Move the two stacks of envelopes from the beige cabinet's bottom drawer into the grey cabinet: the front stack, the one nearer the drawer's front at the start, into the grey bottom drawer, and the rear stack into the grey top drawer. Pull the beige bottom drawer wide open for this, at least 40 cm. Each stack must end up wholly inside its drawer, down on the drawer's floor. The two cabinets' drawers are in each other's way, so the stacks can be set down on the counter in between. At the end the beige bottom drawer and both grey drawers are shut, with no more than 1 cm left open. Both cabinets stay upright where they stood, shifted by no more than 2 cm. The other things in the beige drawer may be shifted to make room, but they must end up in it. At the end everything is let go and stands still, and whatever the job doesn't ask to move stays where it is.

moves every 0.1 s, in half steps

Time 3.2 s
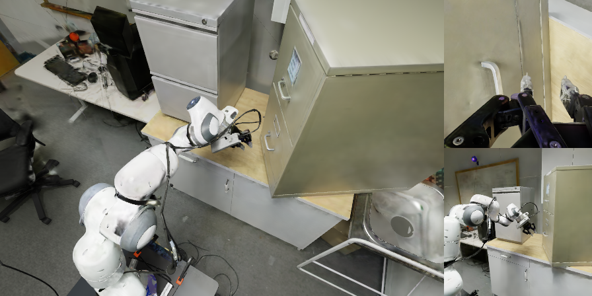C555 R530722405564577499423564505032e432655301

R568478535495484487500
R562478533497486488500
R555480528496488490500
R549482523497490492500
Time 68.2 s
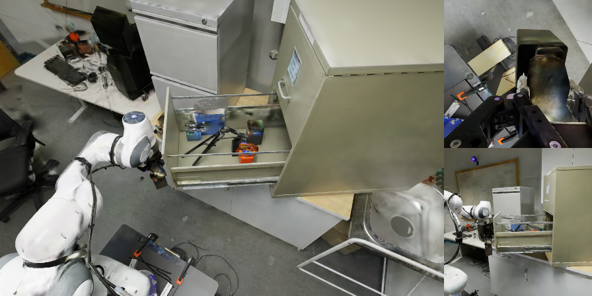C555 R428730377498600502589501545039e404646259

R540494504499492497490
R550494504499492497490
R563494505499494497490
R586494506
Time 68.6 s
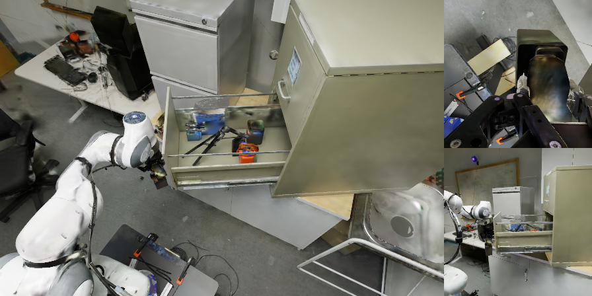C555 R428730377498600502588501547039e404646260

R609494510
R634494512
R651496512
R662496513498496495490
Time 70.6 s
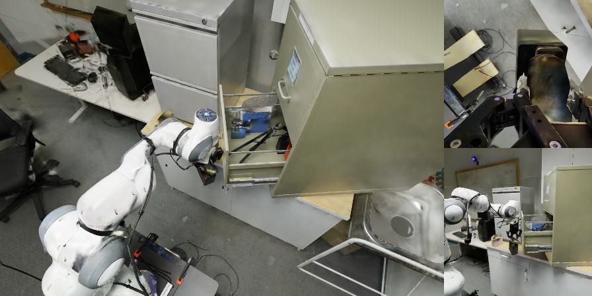C555 R485730382496600504589502546039e420647281

R614496503494494493490
R620496503494496493490
R625496503493496495490
R633496505493496495490
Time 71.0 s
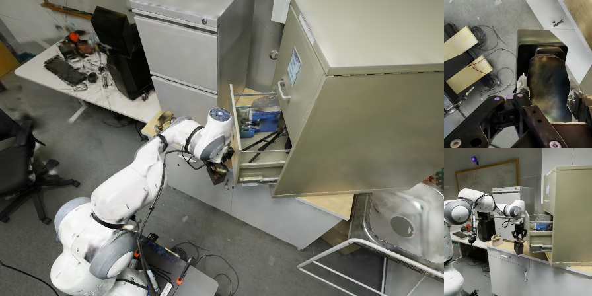C555 R497730383497600503589501546039e424649287

R641496506493496495490
R647496506495496496490
R651496508495496496490
R619496505495496496490
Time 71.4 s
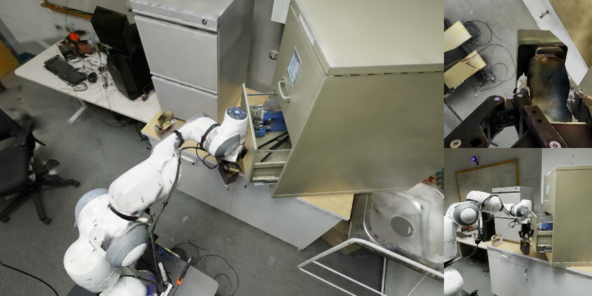C555 R511730384497600502588501547039e431652294

R619496505495496496490
R617496506497496497490
R621496506
R602496505
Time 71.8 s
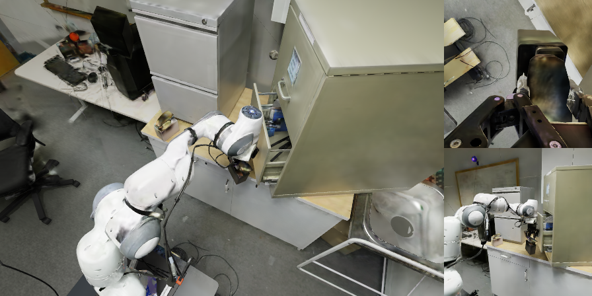C555 R523730385497600502588501547039e438657299

R611496506497496497490
R618498505495496496490
R599496503495496496490
R596498504495496496490
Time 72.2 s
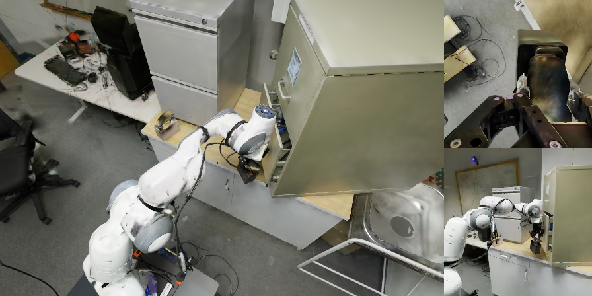C555 R533730385497600502588502547039e445662304

R590498504495496496490
R579498503497496497490
R573498503497496497490
R565498501498496495490
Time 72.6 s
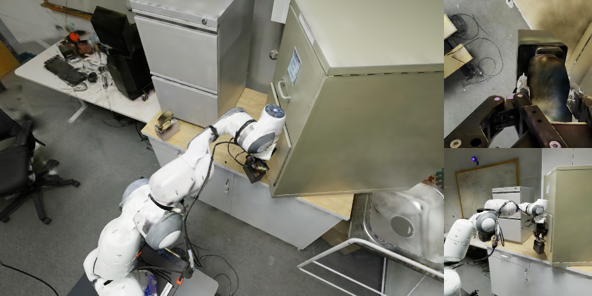C555 R540730386497600502588502547039e450667308

R558498501496496494490
R550498500496496494490
R546498500495496496490
R525494498497496497490
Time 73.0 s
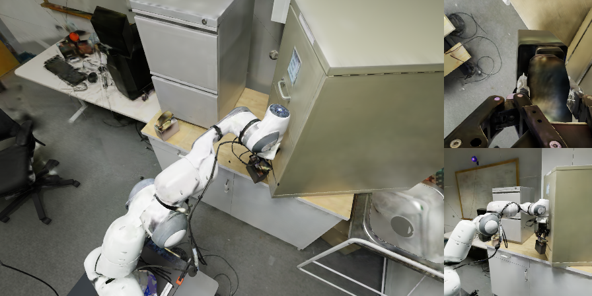C555 R544730386496600502589502546039e453671309

R510490498498496495490
R502488496499496493490
R494486498499496493490
R489484495499496493490
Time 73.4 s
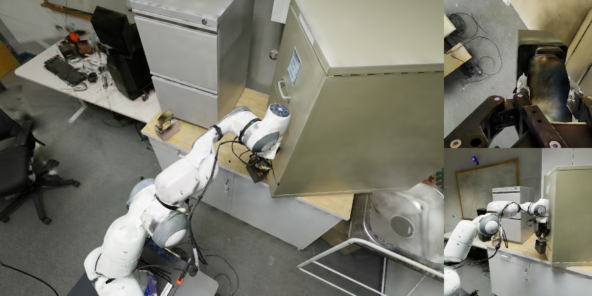C555 R544729386497600502588502547039e453671309

R483484495498496495490
R476486490495496496490
R470488489495496496490
R468490488495496496490
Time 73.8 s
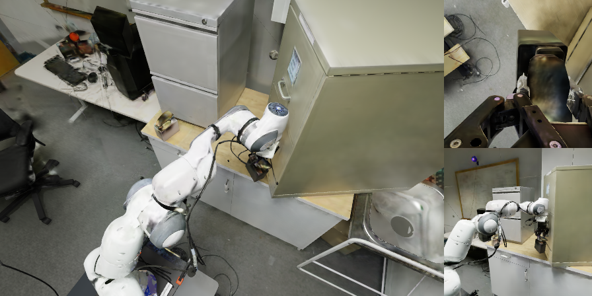C555 R542728387497600503588501547039e452669309

R472492488494496498490
R478494486493498497490
R484496487493498497490
R486498487493498497490
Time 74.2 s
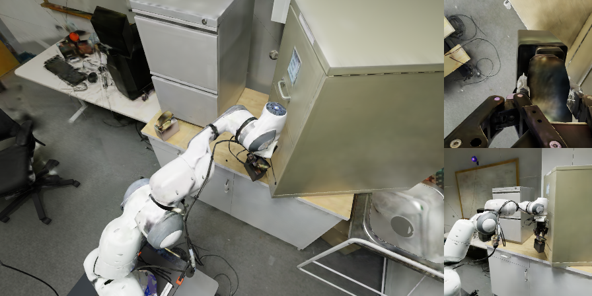C555 R541727387497600504588501548039e450668308

R488498488493498497490
R488498488493498495490
R489496489495498496490
R493496491
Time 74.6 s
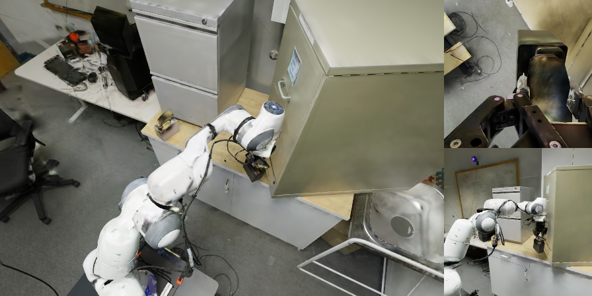C555 R539727386498600502588501548039e449667308

R497498492
R502500494
R503502497
R504502500
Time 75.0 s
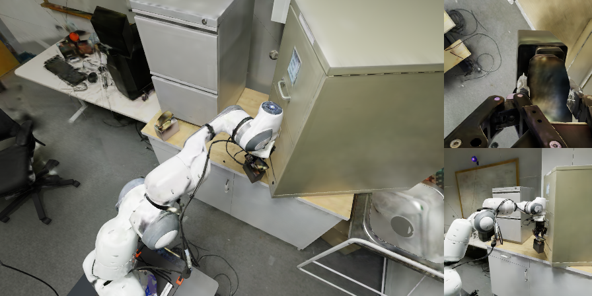C555 R539727385499600501588500548039e448665307

R503502503
hold
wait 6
R493504512500484500490
R484510522498468499490
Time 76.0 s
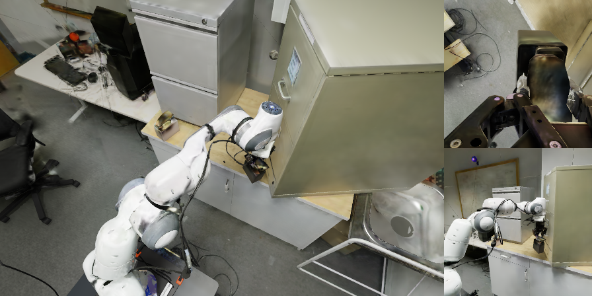C555 R538727386499600501586500551039e448665307

R479514530499454497490
R477518534499446497490
R477522534501444498490
R479522530501444498490
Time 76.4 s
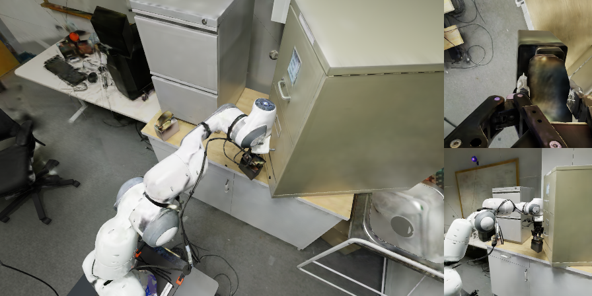C555 R535728391500600501571499571039e447666308

R479522528502442496490
R479520528500442496490
R477520527500442496490
R477518527499442497490
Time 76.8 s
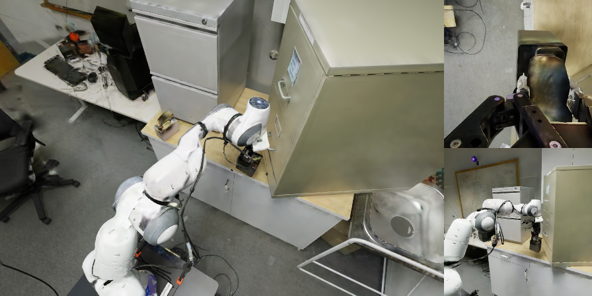C555 R532731396502600502548498588039e446666309

R477516527501442498490
R482516527501442498490
R484518528502442496490
R486518529500442496490
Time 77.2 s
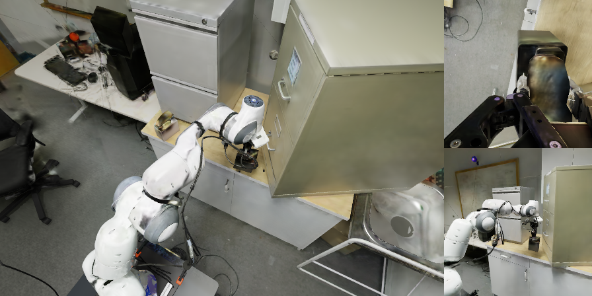C555 R528732401503600503521496598039e445666310

R486518529500442496490
R487518529500444496490
R489516530502444496490
R491516531502442496490
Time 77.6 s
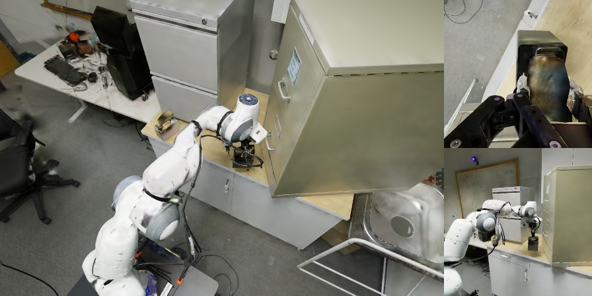C555 R525734406504600504493496600039e445666311

R492516529502442496490
R494516530502442496490
R496514531502442496490
R498514530502444496490
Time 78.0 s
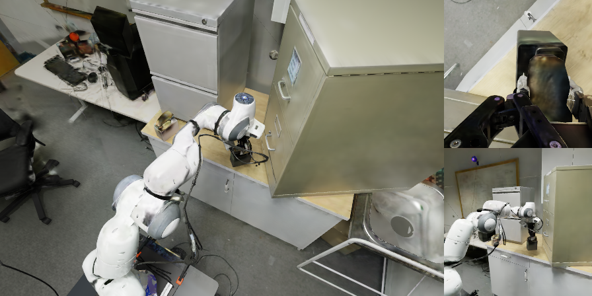C555 R523736411504600506465496594039e445667312

R502512531502444496490
R503512534502444496490
R504514536503442497490
R505516539503442497490
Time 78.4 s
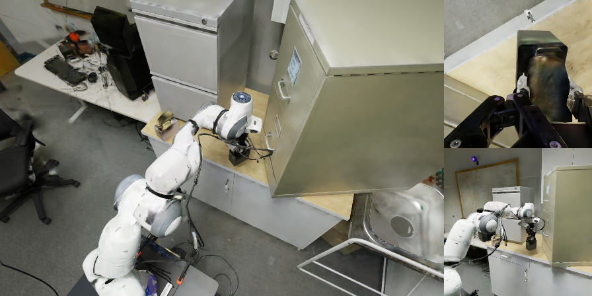C555 R521738416504600508440496580039e446669314

R507520540503442497490
R507522540503444497490
R506528542503444497490
R505534544504444495490
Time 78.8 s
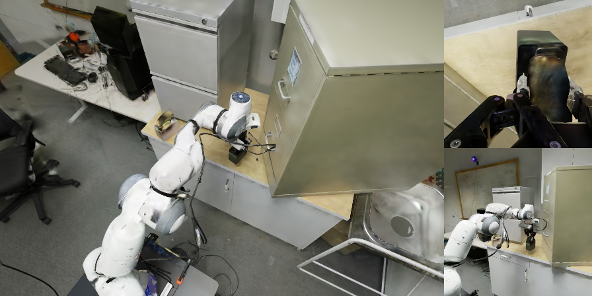C555 R519741421503599510420497560039e448672316

R507538540503452497490
R509540534503460497490
R512536529503470499490
R512530523503476499490
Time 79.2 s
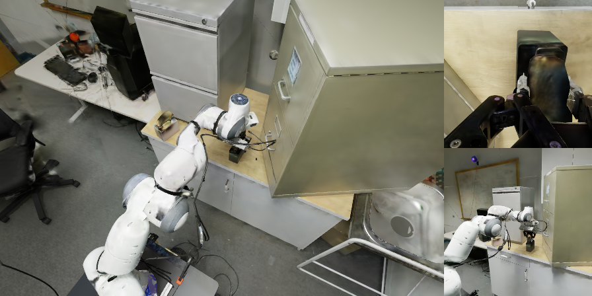C555 R518747425503599511410498544039e449675318

R514524517503484499490
R514520513503488499490
R513518510503492499490
R511518509502494501490
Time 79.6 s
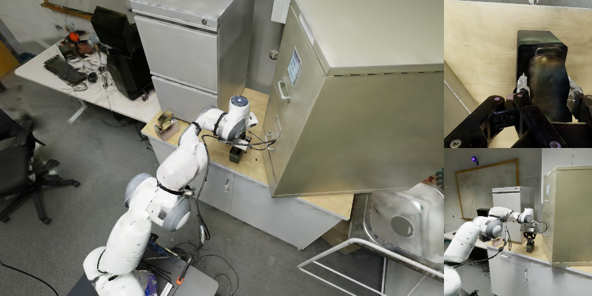C555 R518750427503599511408498540039e450677319

R511520509
R510516507
R512510507
R511504505
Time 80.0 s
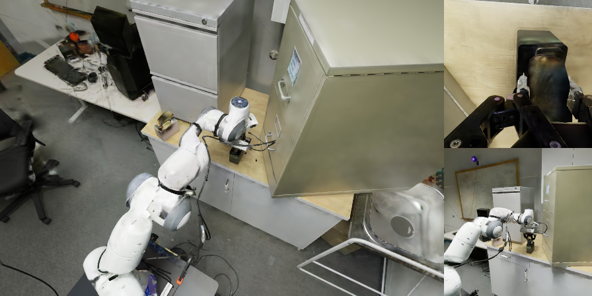C555 R518752427502599511408498539039e450677320

R511502505
R511500505
R511500505
R511502505
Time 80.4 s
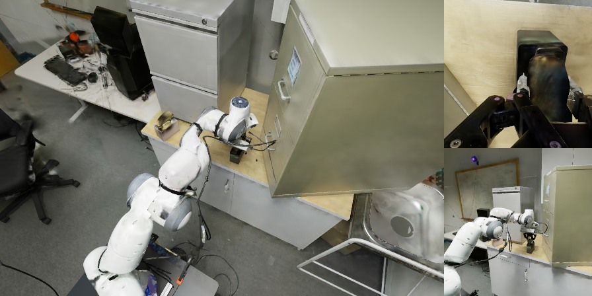C555 R519752428502599512408498538039e451678320

R508502501
R504502502
hold
hold
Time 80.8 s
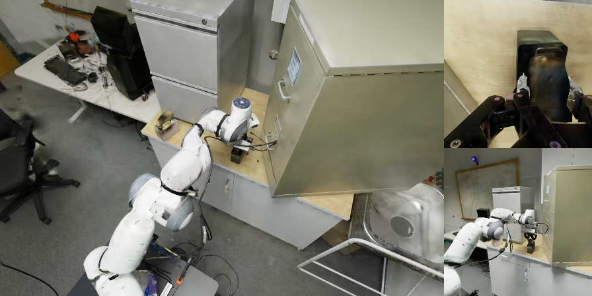C555 R520753428502599512407497538039e452679320

hold
hold
hold
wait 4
R499500497500500500521
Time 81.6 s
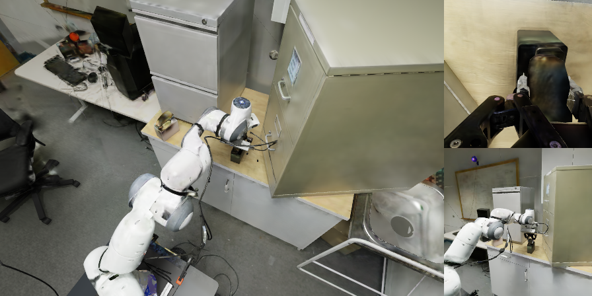C555 R520752428502599513407497538039e452679320

R499500497500500500521
R499500497500500500521
R497500497498500499514
R498504495498498499505
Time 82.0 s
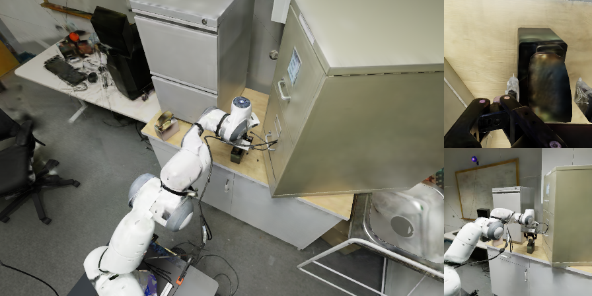C555 R520752429503599513407497538060e452679320

R496506494
R495506496
R495506496
R495506496
R495504496
R497502497
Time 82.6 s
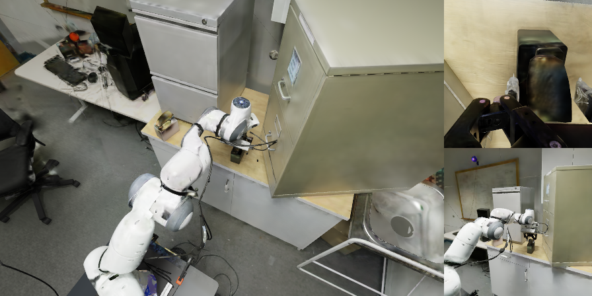C555 R520753428502599512407498537060e452679320

hold
hold
hold
hold
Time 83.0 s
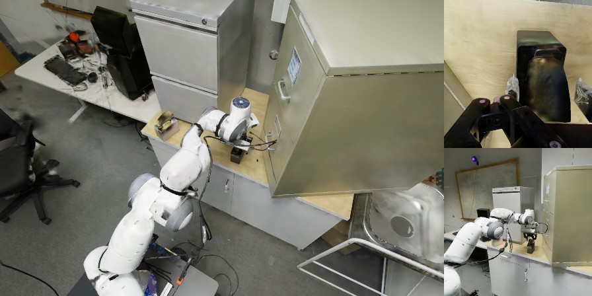C555 R520752428502599512407498537060e452678320

hold
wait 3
R503486499
R502470496
R501442494
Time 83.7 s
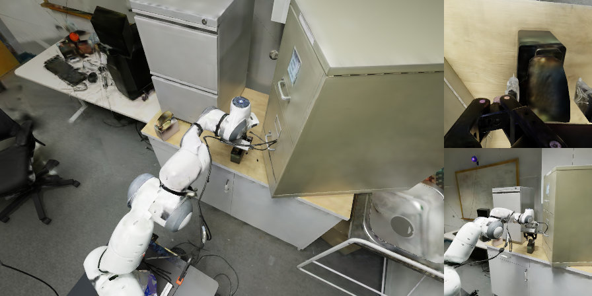C555 R520751428503599512407498537060e451677319

R498418490
R488386493501498492500
R478364495503496484500
R464356502504492471500
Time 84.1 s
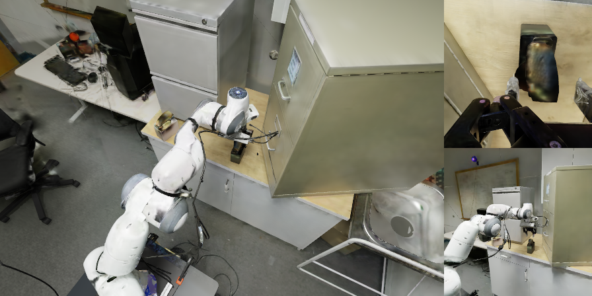C555 R519734427509599514407503535060e447672316

R453354504503490462500
R447368506505490457500
R447380508507492453500
R451394507510492452500
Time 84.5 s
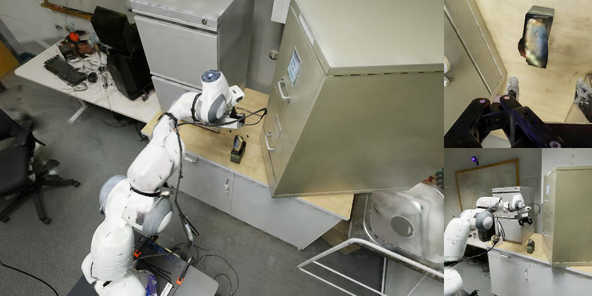C555 R512712429530594518407524528060e437663311

R453404508510492452500
R455410509510490450500
R454412511512490451500
R453412513512490451500
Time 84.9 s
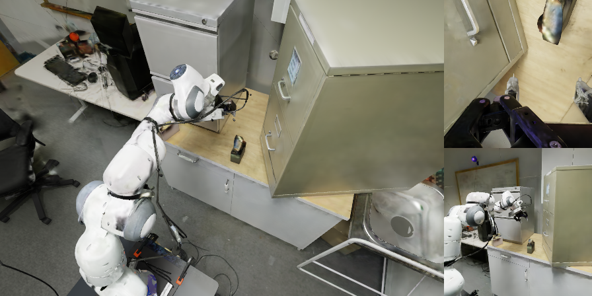C555 R506696431552582524415547523060e428656304

R451412512513490453500
R451408512513488453500
R451406512513488453500
R450404511513486453500
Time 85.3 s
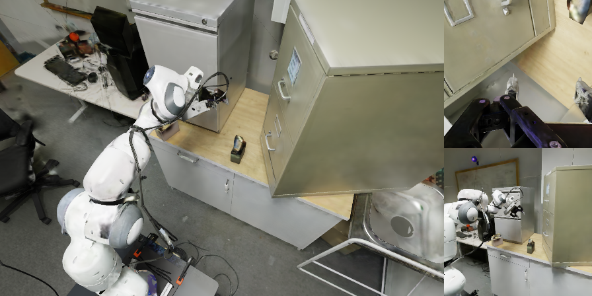C555 R499681433569564532429567519060e422651298

R449404513515486454500
R447404512515484454500
R447404512515484454500
R447404512515484454500
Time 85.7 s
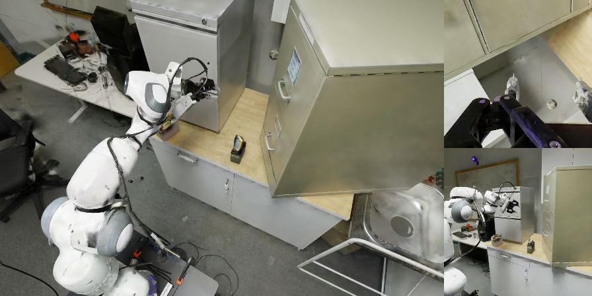C555 R492665434581543541447583518060e417649291

R445402511517484455500
R443402511516482457500
R443402511516482457500
R443400511516480457500
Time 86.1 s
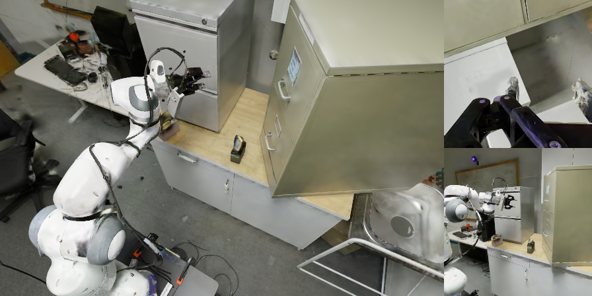C555 R485649435585519550469593519060e414647286

R443400512514480456500
R444400515514480456500
R444398520514480456500
R446396529516478457500
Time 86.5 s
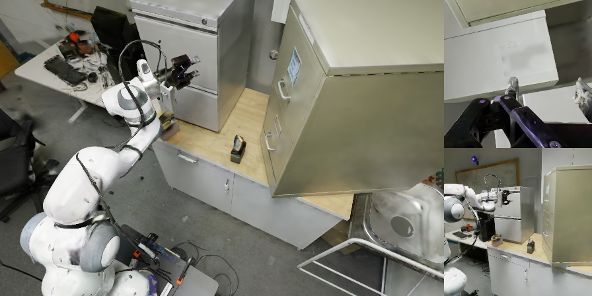C555 R478633436581494558492597521060e412647283

R449394537516478457500
R467394566514480462500
R483394595512482466500
R500426602510486481500
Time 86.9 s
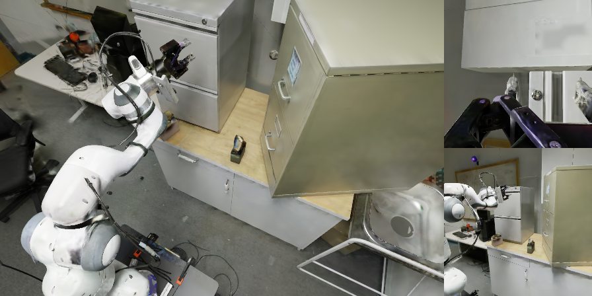C555 R473618440573474563512596525060e413647284

R510458598509488493500
R514484584506492501500
R511490570506492502500
R506490557506494502500
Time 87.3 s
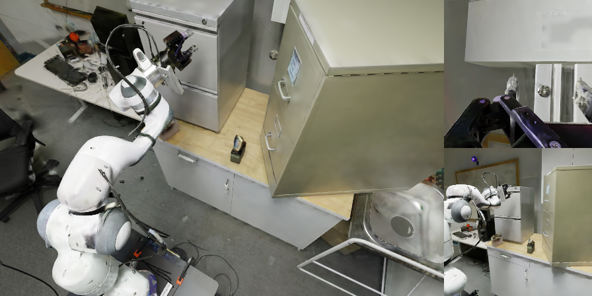C555 R475615448571472564514595527060e416649292

R504488552506494502500
R504490547504494502500
R503492545504494502500
R502492542502494501500
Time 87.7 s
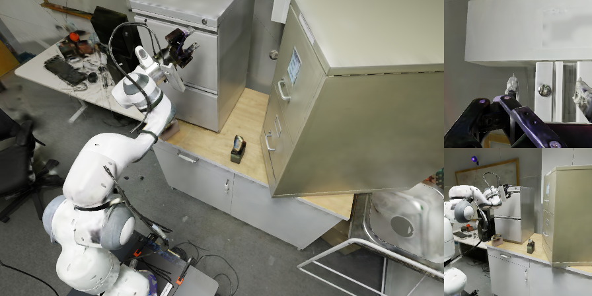C555 R476615450571471564513595528060e417650295

R502494540
R500494535
R499494532
R499494528
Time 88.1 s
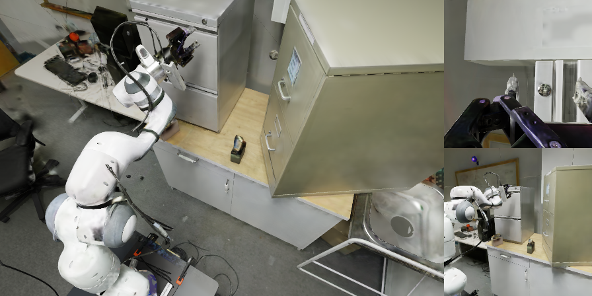C555 R476615452571471564513595528060e418651297

R499494528
R499494528
R499496528
R501496524
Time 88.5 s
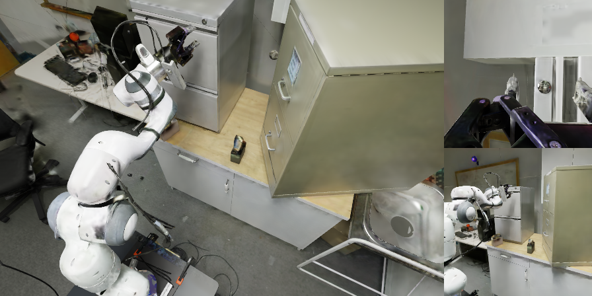C555 R476615454570471565513595528060e418651298

R502494516
R503494508
R502494501
R499496497
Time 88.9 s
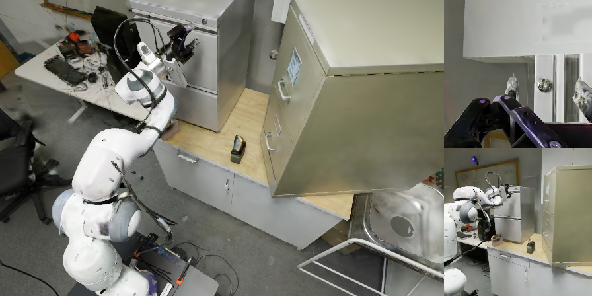C555 R477614456570471566512595529060e420652300

R498498495
R497502497
R498502495
R500502496
R500502496
R500502496
R500502496
R500502496
R508504517
R517504538
R523504553
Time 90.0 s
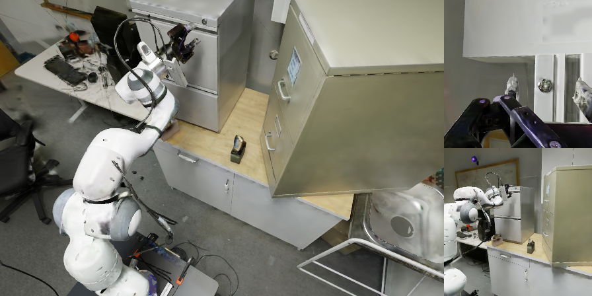C555 R477614457570471566513595528060e420653302

R527502564
R520500554
R517496551
R513494547
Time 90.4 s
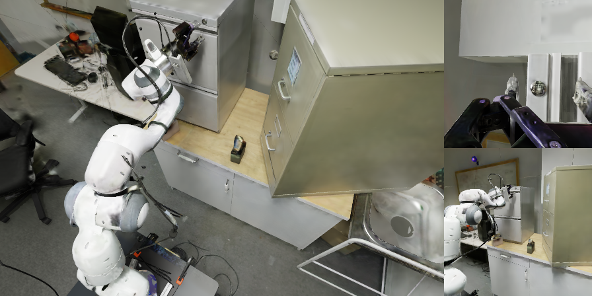C555 R480615462570471566513595528060e423656308

R511492546
R510492543
R508496538
R507494535
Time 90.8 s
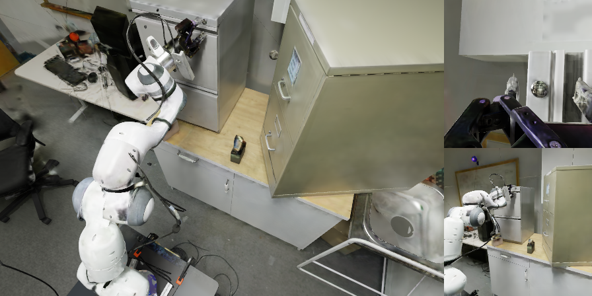C555 R482614466569470565515595528060e425659312

R506494533
R503494528
R500496520502500505500
R497496512502500505500
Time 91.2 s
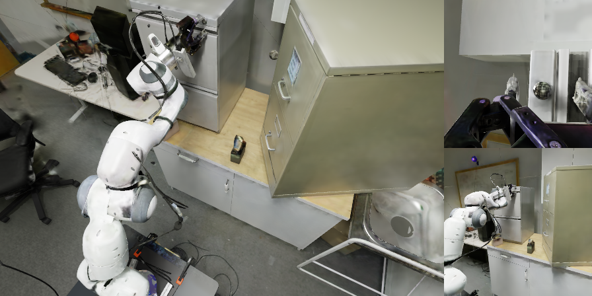C555 R483613468569469565515595529060e426661315

R494496508502500505500
R494498508
R493500510
R493502510
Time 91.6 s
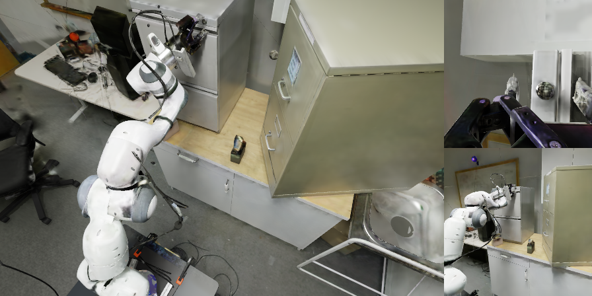C555 R483612468569469565514595529060e426661315

R495502511
R496502509
R499502508
R499502506
